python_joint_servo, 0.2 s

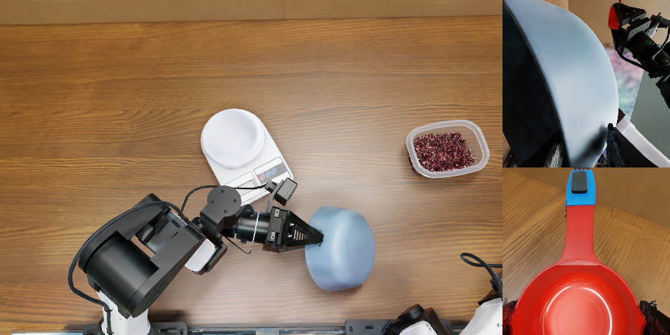R joints -59 49 29 -17 0 1, 150 -508 185, 41 -72 -56, -87 -50 1, 64. L joints -40 113 27 77 62 -83, 177 -91 130, -20 -98 -6, 1 -6 100, 23. Camera 40 11 904, 34 1 -94, -1 -100 -2
right.servo_j([-1.034, 0.854, 0.514, -0.293, -0.001, 0.018])
right.gripper.move(0.064)
left.servo_j([-0.696, 1.968, 0.478, 1.349, 1.080, -1.450])
left.gripper.move(0.023)

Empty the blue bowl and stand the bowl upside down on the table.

right.gripper.move(0.024)
left.servo_j([-0.679, 1.930, 0.461, 1.284, 1.109, -1.404])
left.gripper.move(0.027)
